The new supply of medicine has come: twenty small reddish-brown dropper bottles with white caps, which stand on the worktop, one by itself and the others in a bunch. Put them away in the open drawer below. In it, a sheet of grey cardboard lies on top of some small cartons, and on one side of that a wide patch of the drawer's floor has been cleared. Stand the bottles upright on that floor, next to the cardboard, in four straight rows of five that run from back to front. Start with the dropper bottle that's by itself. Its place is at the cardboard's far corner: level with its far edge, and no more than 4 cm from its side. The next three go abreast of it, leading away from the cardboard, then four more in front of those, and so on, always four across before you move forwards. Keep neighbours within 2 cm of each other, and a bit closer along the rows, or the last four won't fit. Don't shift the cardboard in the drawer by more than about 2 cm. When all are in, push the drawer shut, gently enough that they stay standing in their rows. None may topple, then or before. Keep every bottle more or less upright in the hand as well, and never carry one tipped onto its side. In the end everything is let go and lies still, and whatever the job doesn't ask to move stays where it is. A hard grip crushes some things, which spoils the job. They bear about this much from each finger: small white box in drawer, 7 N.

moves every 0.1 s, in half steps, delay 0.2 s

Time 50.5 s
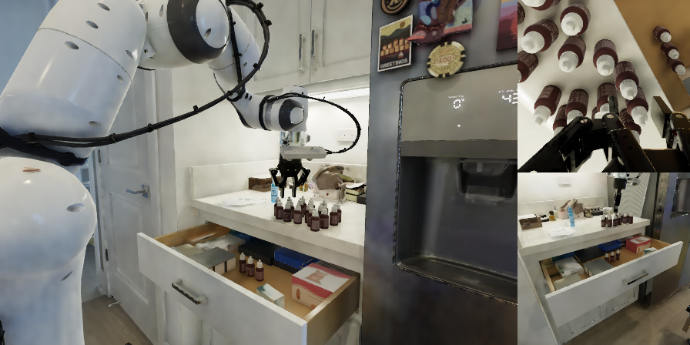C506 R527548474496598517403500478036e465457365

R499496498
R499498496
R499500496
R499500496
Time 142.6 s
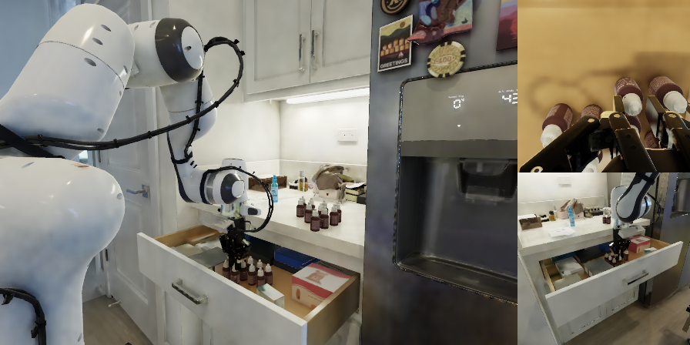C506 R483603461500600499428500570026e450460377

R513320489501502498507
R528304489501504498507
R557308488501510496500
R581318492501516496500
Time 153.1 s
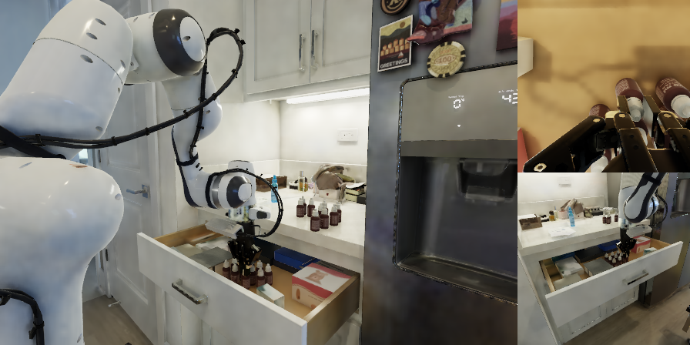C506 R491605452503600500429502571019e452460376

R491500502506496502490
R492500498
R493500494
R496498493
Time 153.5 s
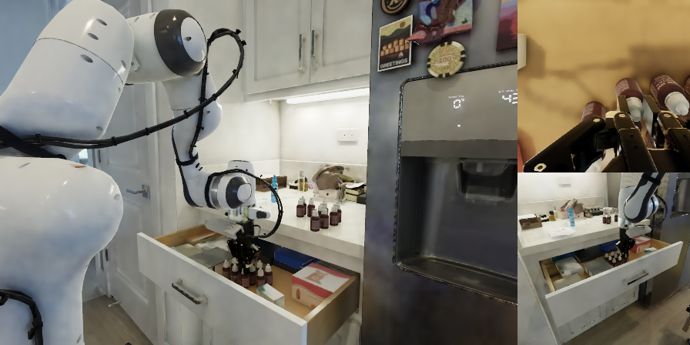C506 R491605454503600502428500570019e452460376

R497496495
R497494497
R499494498
R499494498
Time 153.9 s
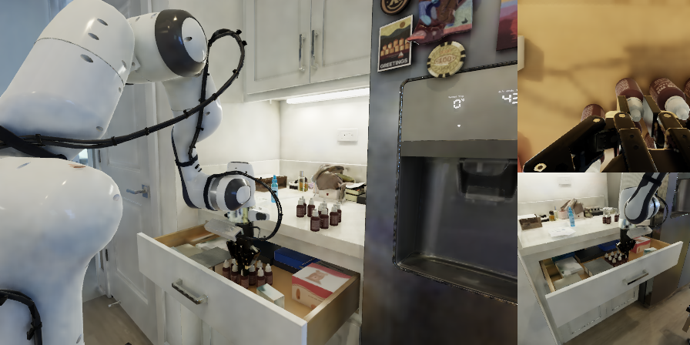C506 R490606453502600503428500569019e452460376

R499494498
R499494498
R499494498
R499496498
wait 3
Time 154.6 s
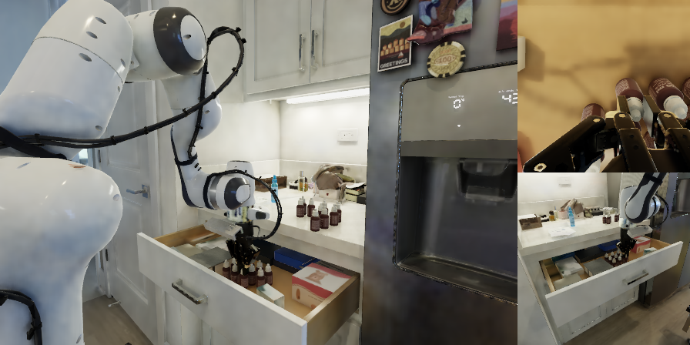C506 R490605453502600503428500569019e452459376

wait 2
R500502500498500499514
R500502500498500499510
R499502502498500499510
R499502502
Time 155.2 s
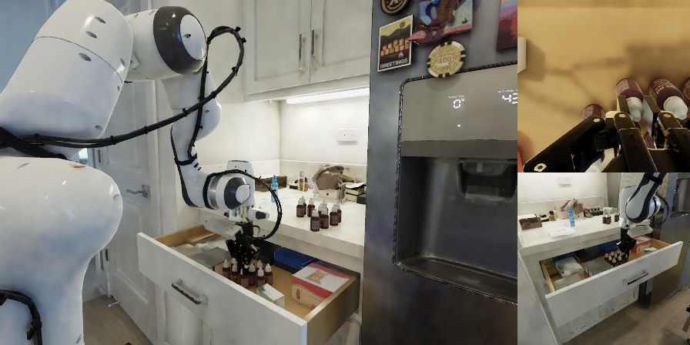C506 R490605453502600503428500569026e452459375

R499502502
R499502502
R502502501
hold
hold
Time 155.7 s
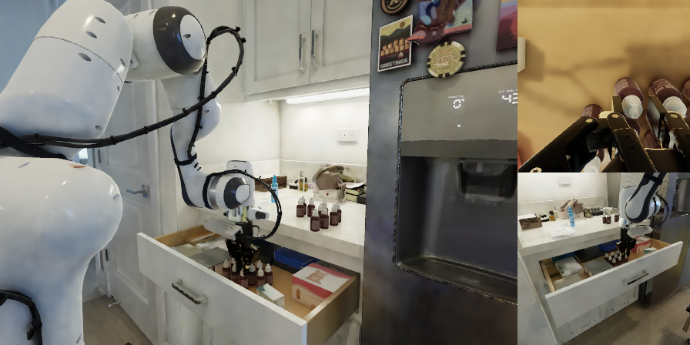C506 R490605453502600503428500569029e452459375

hold
hold
R503492503
R501482502
R501458502
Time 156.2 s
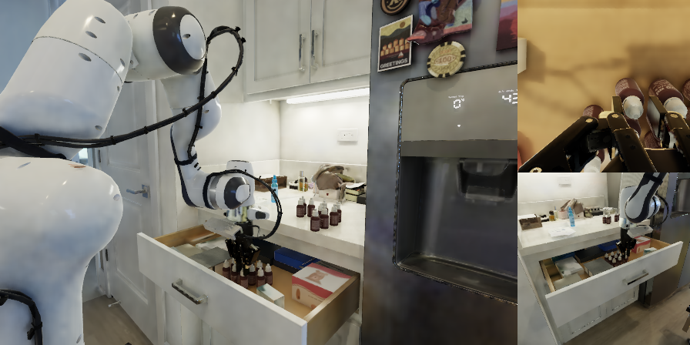C506 R490605453502600502428500569029e452459375

R500434500
R501392498
R501360496
R512330501502502499507
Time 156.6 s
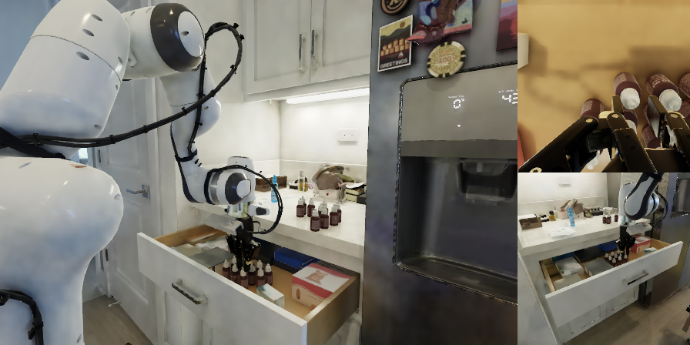C506 R490599454502600502428500569029e451456372

R521312506503502497507
R542314519503502495500
R562324531504504493500
R588352550504504493500
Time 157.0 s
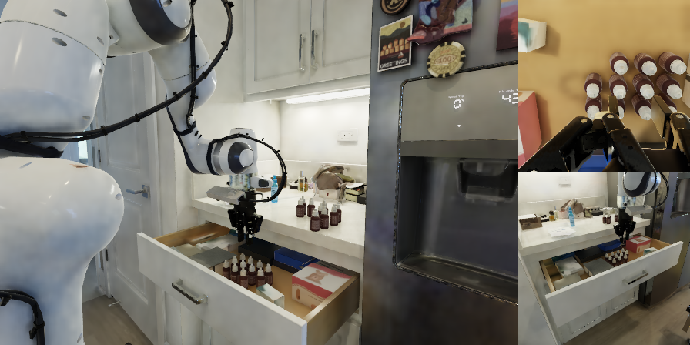C506 R493574456502600503428499569036e448449363

R608378568504506491500
R631412584504504491500
R648438599504504491500
R661468611504502491500
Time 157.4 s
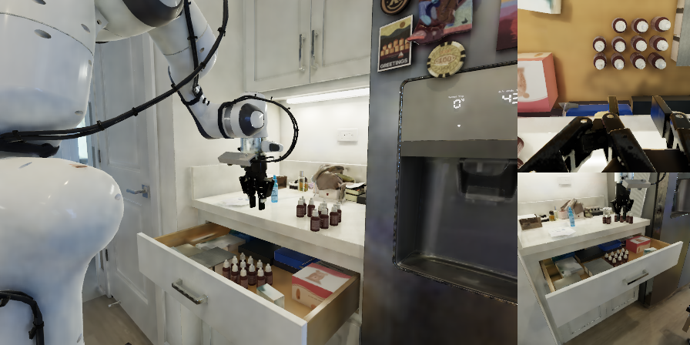C506 R505550464505600507430499572036e449448360

R665490618504500491500
R652510615504500493500
R636520611505500495500
R603532589
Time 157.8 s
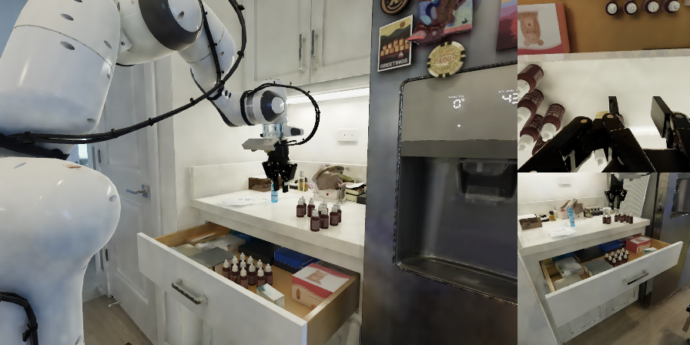C506 R527543476512599509432501574036e456456370

R576538572
R547532548
R531520533
R519510522
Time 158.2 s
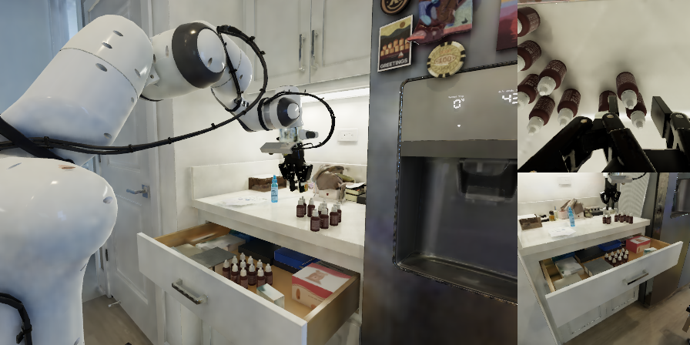C506 R539547486514599510433502574036e463468380

R513504514
R512506509
R511508505
R511510505
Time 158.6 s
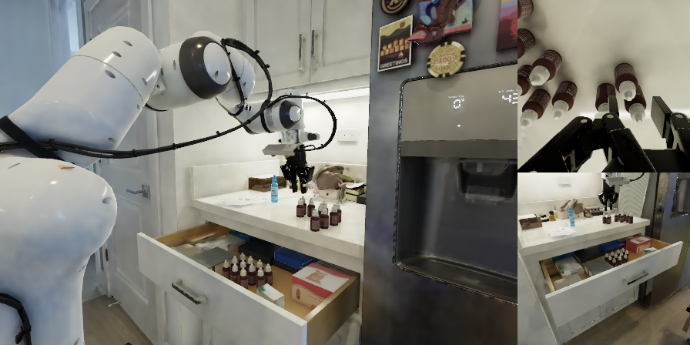C506 R540547488514599510433502574036e464471382

R507510504
R501506504
R497502503
R495498503
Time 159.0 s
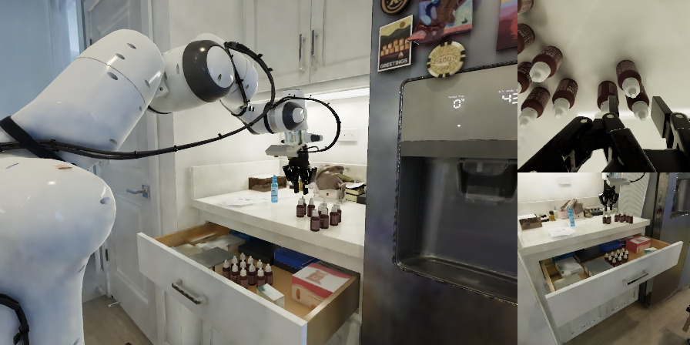C506 R541548488512599511432500573036e465472382

R498496501
R499498498
hold
R499500496
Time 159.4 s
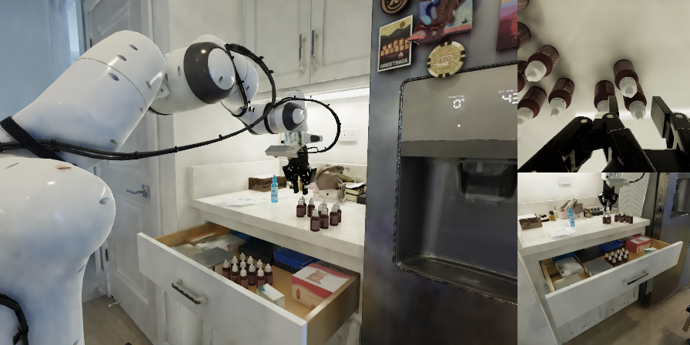C506 R541548489512599512432500573036e465473382

R499500496
R499500496
R499500496
R499500496
R501514496
R501528496
R501536496
R502540501501500496500
R505538505
R504534507503500495500
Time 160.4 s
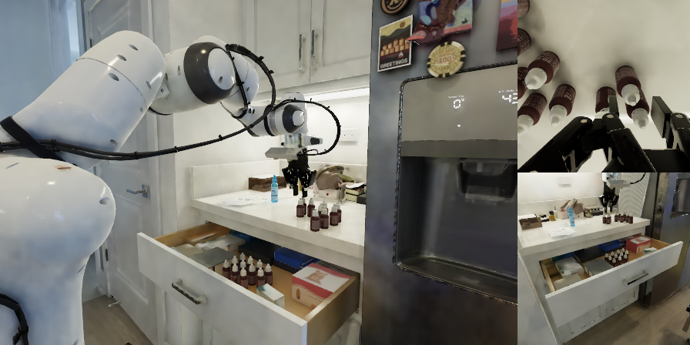C506 R540551487511599510432500573036e466473382

R504528509
R503522511
R503514511
R503510511
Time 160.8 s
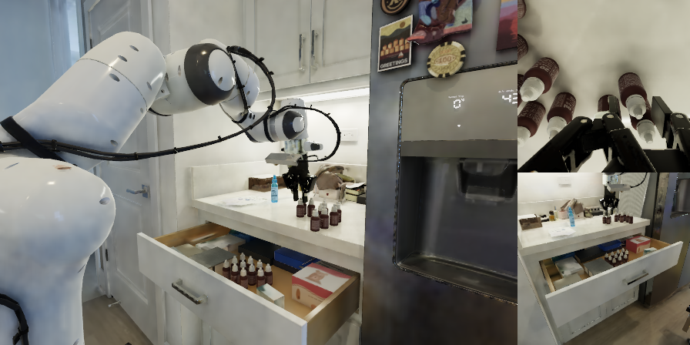C506 R540556487511599510432500573036e466473382

R503506511
R503506511
R503506511
R503506511
R502504509
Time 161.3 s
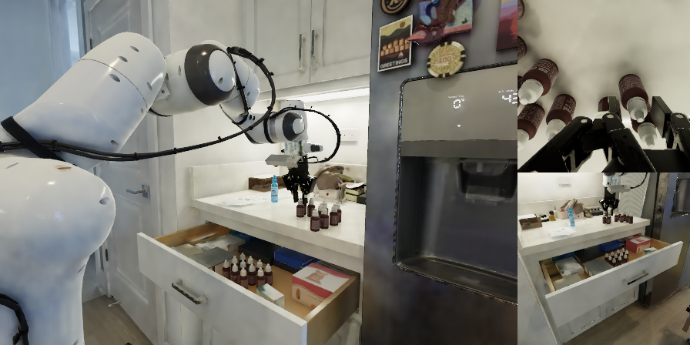C506 R541556487512599510432500573036e466473383

R500504506
hold
hold
R505498497
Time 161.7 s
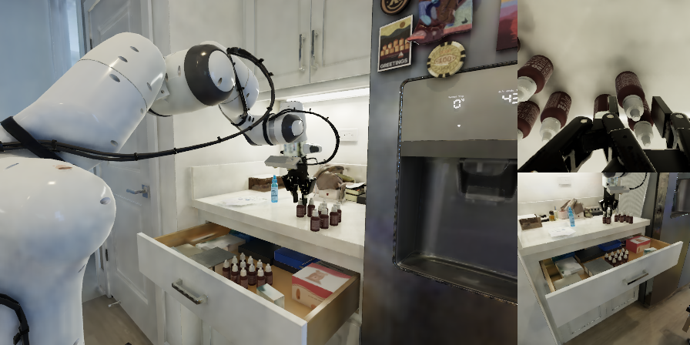C506 R540557489513599512432500573036e465473383

R505498497
R503498497
hold
hold
hold
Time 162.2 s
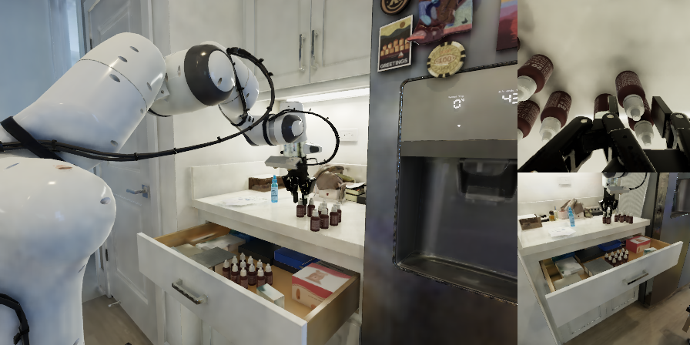C506 R541557489513598512432500573036e465473383

R500498500500500500464
R500500500500500500464
R500500500500500500468
R500500500500500500477
R500500500500500500481
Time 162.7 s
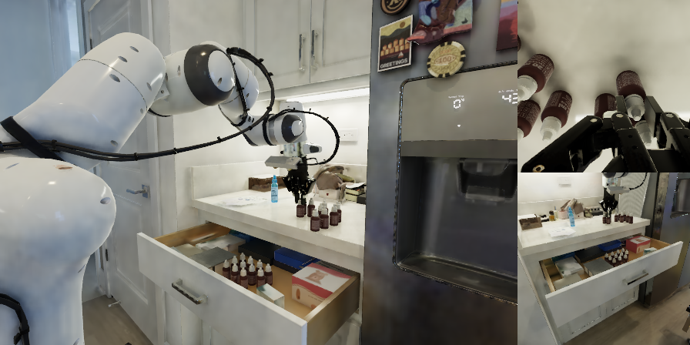C506 R541557489513598512432501573019e465473383

R500500500500500500481
R500500500500500500481
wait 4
R500496500
R500494500
R500480500
R500466500
R490450491
R479438478
R448446447
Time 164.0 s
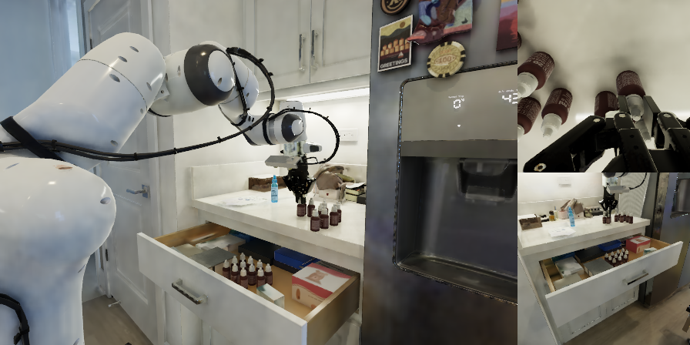C506 R541555489514598512431501573019e465472382

R417460414
R383482378497498505490
R361496354
R349516336
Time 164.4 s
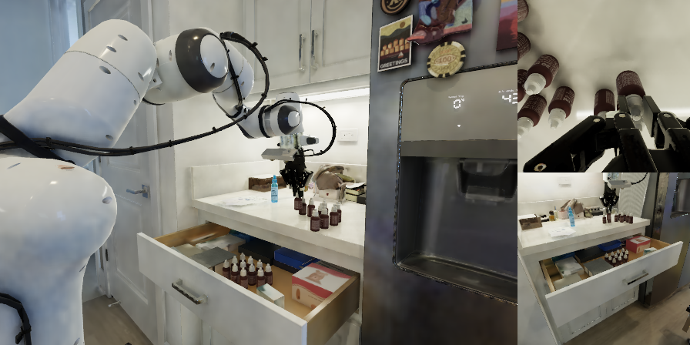C506 R535549484514598512431501573019e460464376

R340536323499496504490
R340572321497496503490
R347600327497496503490
R373628355
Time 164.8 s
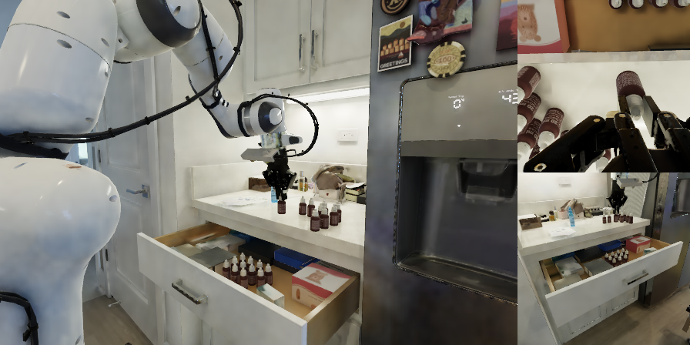C506 R517552466514598512430501572019e451450363

R396640384501496502490
R430644419
R456640449
R479624476502498499490
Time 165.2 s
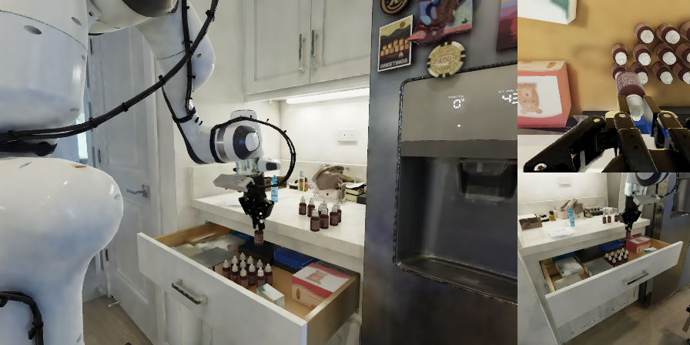C506 R500574448512599511429501571019e447445356

R493612496
R499596510
R502582515
R504566518
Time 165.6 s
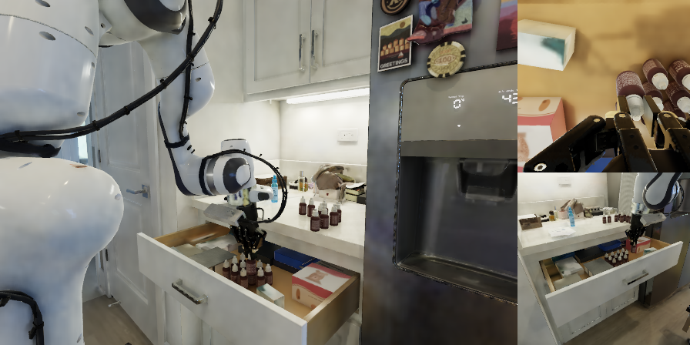C506 R497591443513598511428501570019e449449362

R507554520
R510544523
R512538524
R512532524
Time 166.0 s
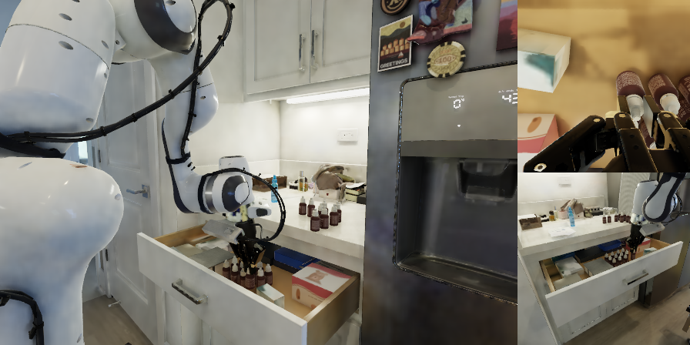C506 R496600443514598511428502569019e451453368

R513528522
R511518521
R509512519
R508506519
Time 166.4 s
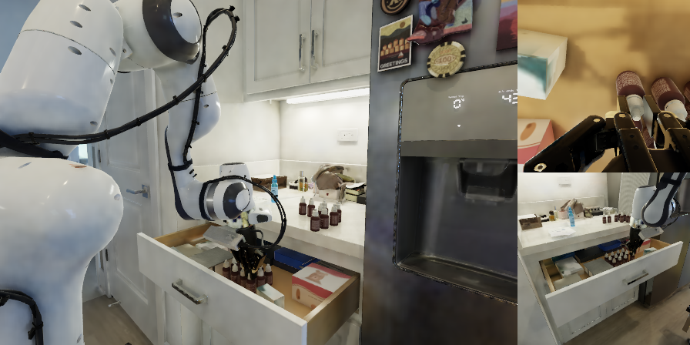C506 R497604444514598511427502569019e452455371

R506504516
R506502516
R506502516
R507502514
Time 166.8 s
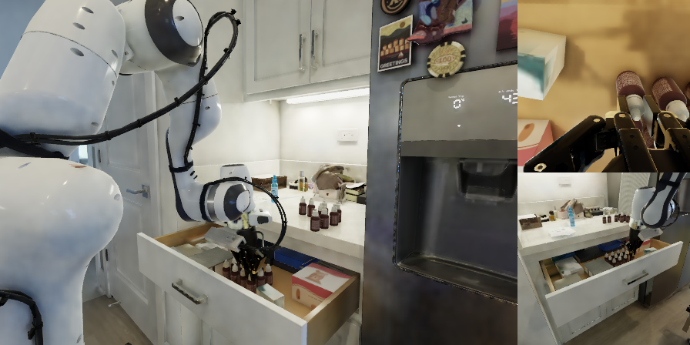C506 R497605444514598511428502569019e452456372

R504504507
R503504503
hold
hold
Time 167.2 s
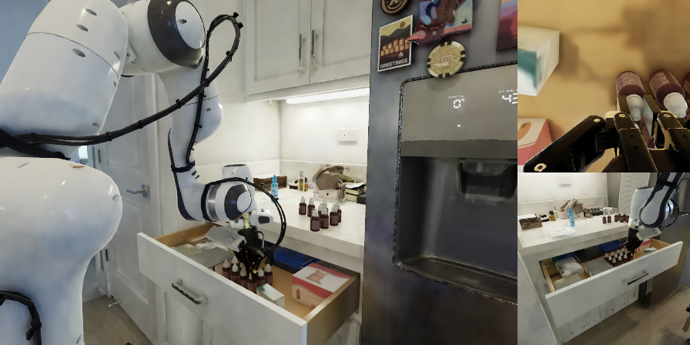C506 R498605446513598512429500571019e453457372

hold
hold
hold
hold
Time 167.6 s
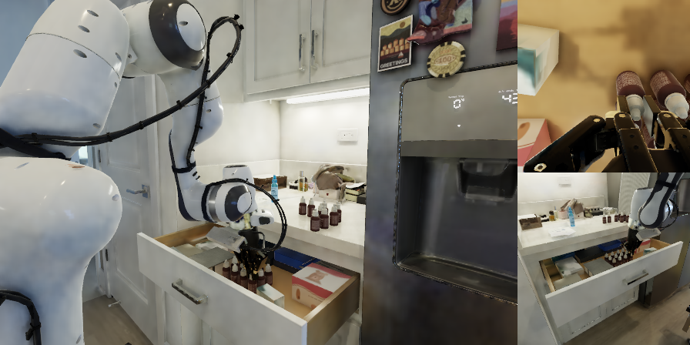C506 R498605446513598512429501570019e453457373

hold
hold
hold
R499498498499498502514
R499498498499498502510
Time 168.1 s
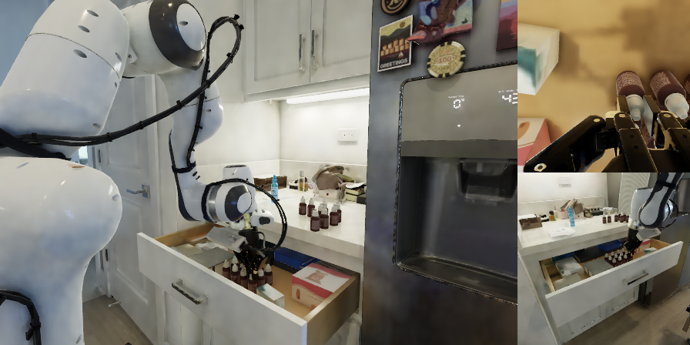C506 R498605446513598512428501570019e453457373

R499498498500500500510
R499496498
R498496499
R498496499
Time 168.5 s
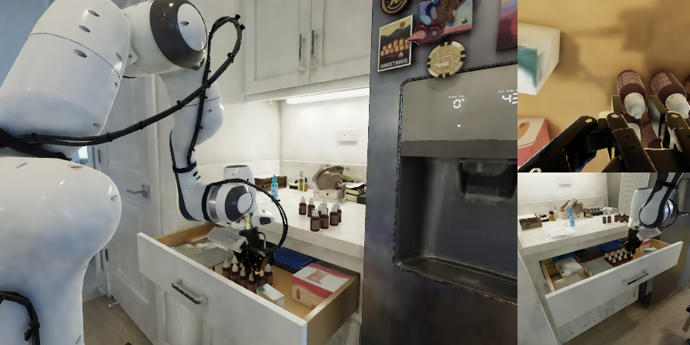C506 R498605446512598512428500569029e453457373

R498496499
R498496499
R498496499
R499498498
hold
R499492496
R499484496
R499460496
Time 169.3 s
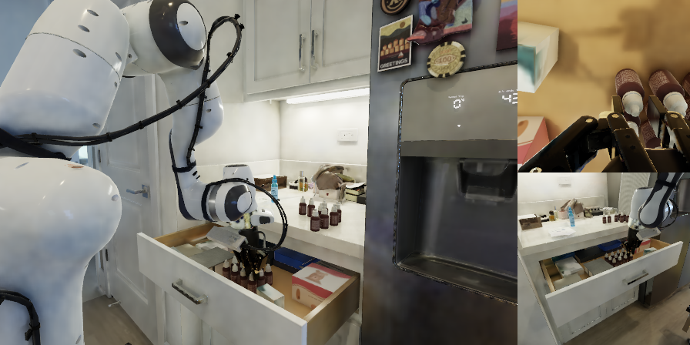C506 R498605446513598513428500569029e453457372

R498442493
R496408491
R496380491
R503352497498500501507
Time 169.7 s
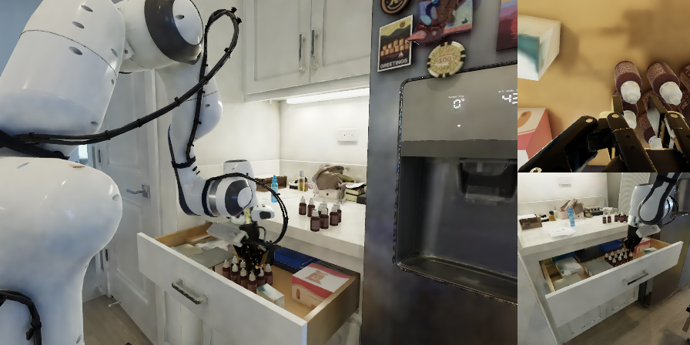C506 R498599448513598513428500569029e451453368

R510332503498498501507
R528328520500488500500
R546332537501478498500
R569354560503464497500
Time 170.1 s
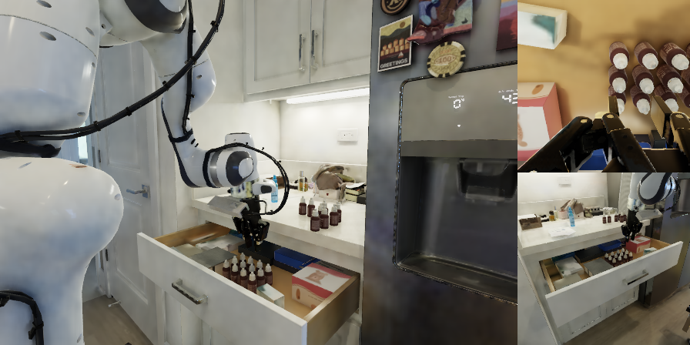C506 R499576449512598514428499570036e448446358

R587376579503458495500
R604406600503452497500
R614428617503448497500
R624456634505446497500
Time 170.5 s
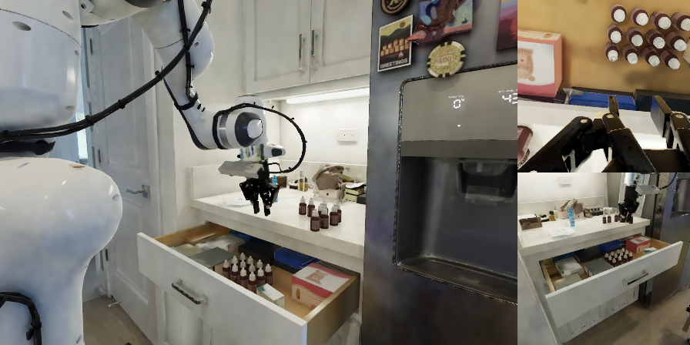C506 R508553458511597519417499556036e447444352

R630480648505444497500
R633502653505446497500
R637514656504446499500
R625524645504450499500
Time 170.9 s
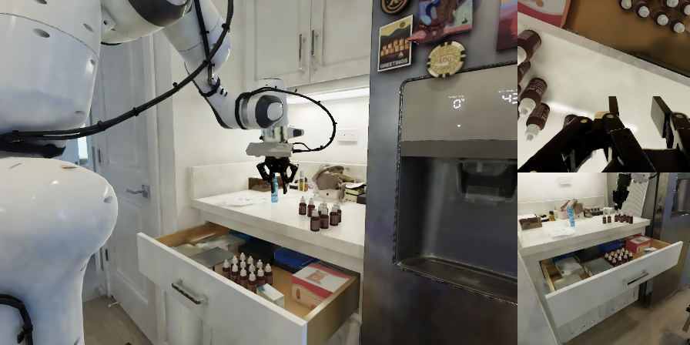C506 R524542474508597525405500532036e454451361

R616528632504454499500
R592538605506464500500
R574546582506474502500
R552540555503484503500
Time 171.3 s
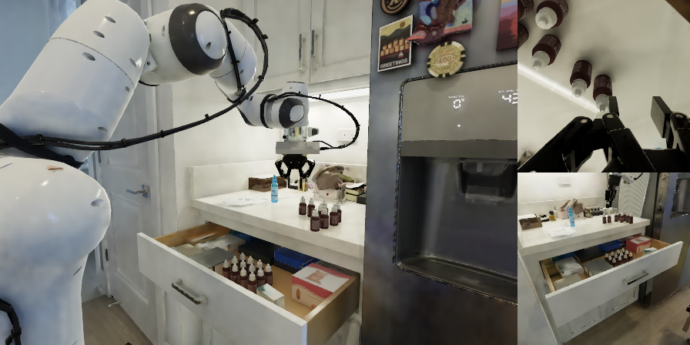C506 R538543490504596527401501511036e465464374

R536532536503490503500
R527520524503494503500
R521516514
R518514509
